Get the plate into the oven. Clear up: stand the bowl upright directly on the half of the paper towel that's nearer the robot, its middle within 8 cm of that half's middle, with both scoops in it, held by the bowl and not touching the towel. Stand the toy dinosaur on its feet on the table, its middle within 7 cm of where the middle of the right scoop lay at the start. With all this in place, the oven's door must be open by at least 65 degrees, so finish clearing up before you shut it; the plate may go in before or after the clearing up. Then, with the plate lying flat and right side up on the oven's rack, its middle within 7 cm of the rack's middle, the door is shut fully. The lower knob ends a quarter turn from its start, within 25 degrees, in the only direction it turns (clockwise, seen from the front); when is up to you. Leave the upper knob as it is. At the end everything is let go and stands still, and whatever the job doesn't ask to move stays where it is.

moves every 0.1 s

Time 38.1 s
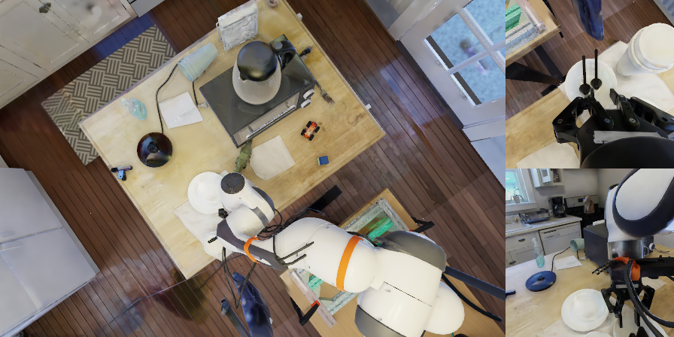C587 R486763214501592462400499496042e568627199

R506456558521510494500
R507469560525513493500
R506479560527514493500
R503489559529515494507
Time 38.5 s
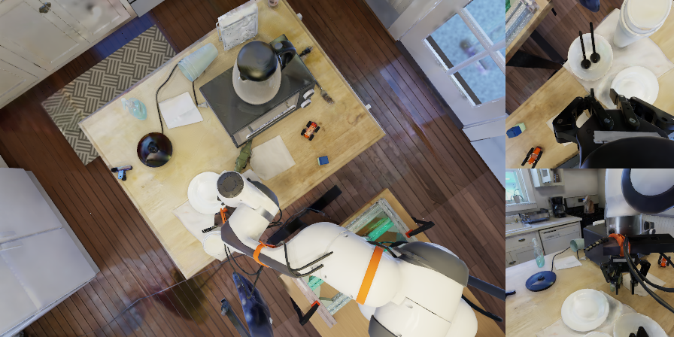C587 R487754230503598482400504507042e573624195

R501496558529515495507
R500501557528515495512
R499504556527514495507
R498508556527514495513
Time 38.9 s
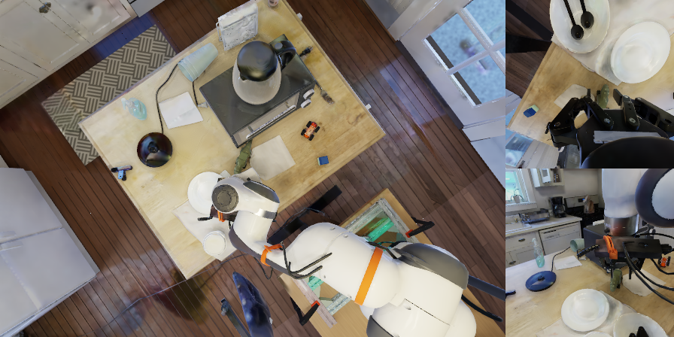C587 R488753247508599510403505523056e572624195

R495511557526514496507
R494512550523512496510
R493512544520510497500
R493508530513506498500
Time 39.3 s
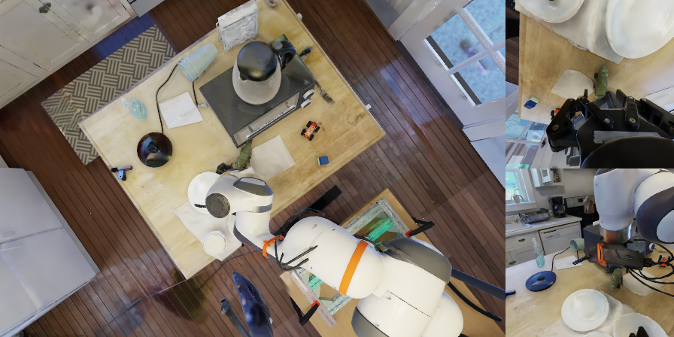C587 R488756262515593533407501537068e566627197

R494505519508503498500
R495501512504501499500
R496499508503500499500
R498499507503500499500
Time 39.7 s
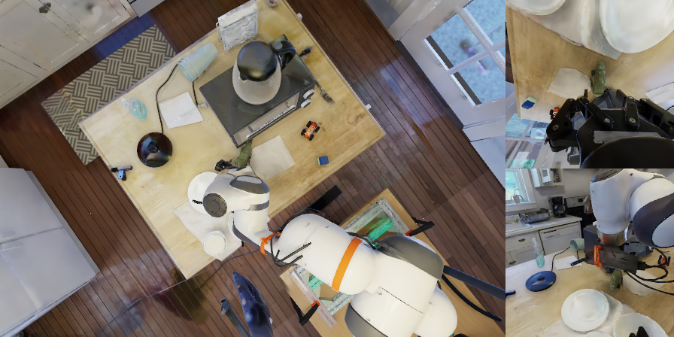C587 R487757264515592536408500539068e564628198

R499500506503500499500
R499501504
R499501503
hold
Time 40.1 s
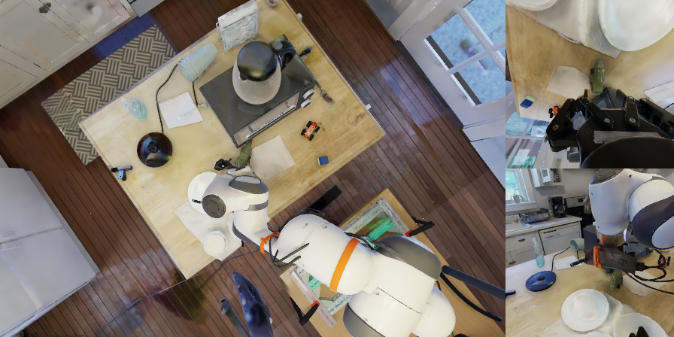C587 R486757265516591538408500539068e563629198

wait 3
R502499499
R502499499
hold
hold
R503510504
R505521509
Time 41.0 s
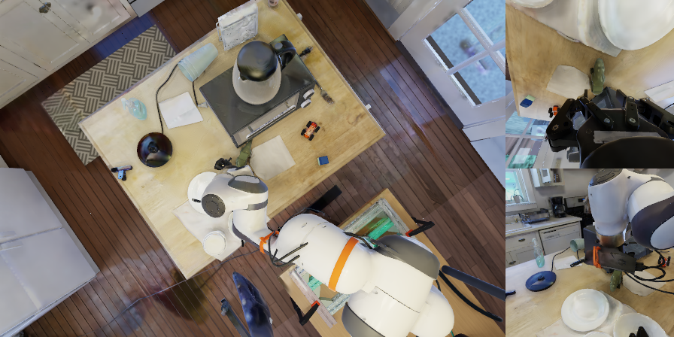C587 R487758266517591538408500540068e562630198

R506532513
R505539515
R503541516
R501540516
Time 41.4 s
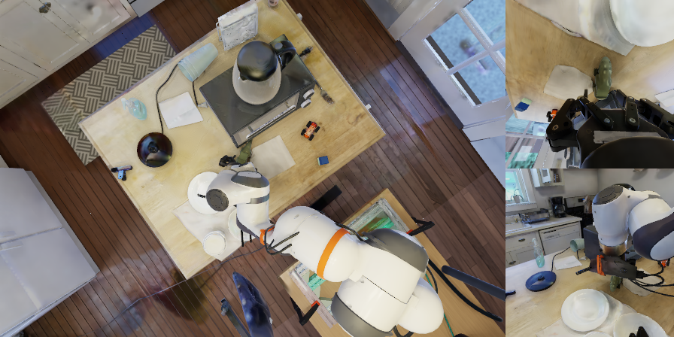C587 R490767270519590539408502540068e559633201

R499532514
R497526512
R495516509
R494509506499499503500
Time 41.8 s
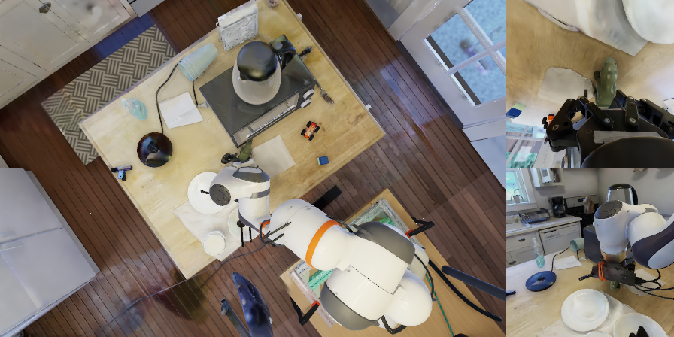C587 R491774272519590538408502540068e555636204

R494505504499499503500
R495503503499499503500
R496503502499499502460
R497503502499499502460
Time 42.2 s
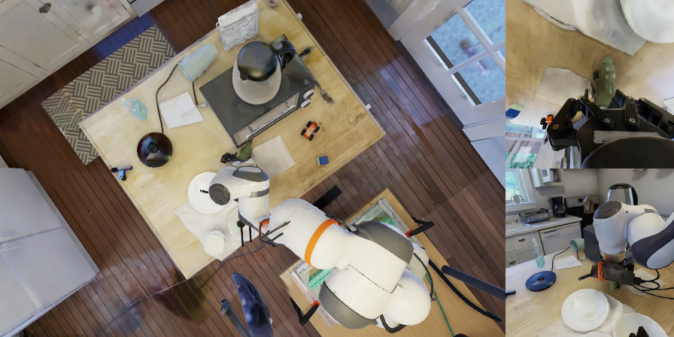C587 R490775273518590539408502540061e555637204

R497503502499499502460
R498502501499499502460
R499502500499499501460
R500501498499499500460
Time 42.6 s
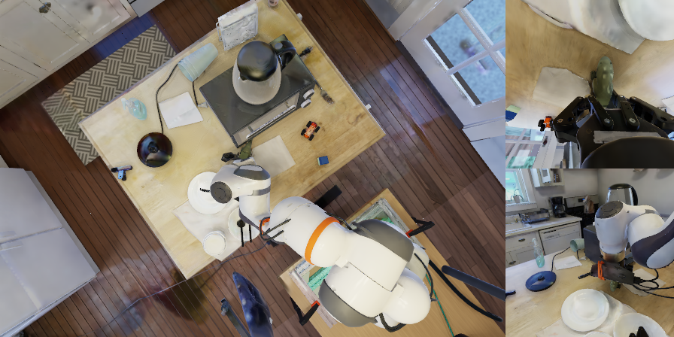C587 R490775274517591538408500540040e555637205

R500501498499499500460
R500501498499499500460
R504491491
R509482484
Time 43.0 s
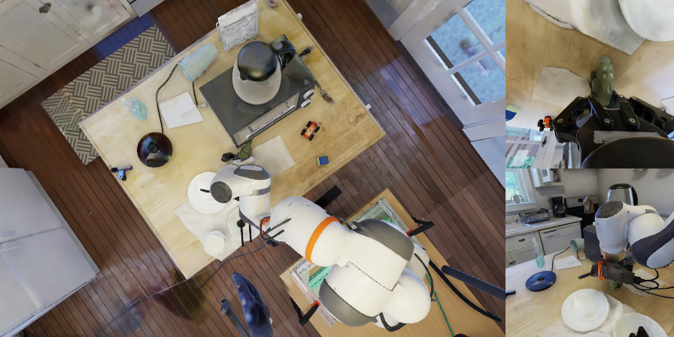C587 R490775273516591538408500539040e555637205

R512469481
R515457481
R515460485
R516468488
